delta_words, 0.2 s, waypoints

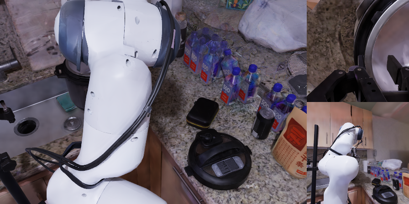R -160 685 889, 0 100 -2, -95 1 31, 36. Camera 921, 0 72 69, 100 0 0

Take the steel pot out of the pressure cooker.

R right 6 down 12 near 1 tipaway 1 ccw 1 close 1
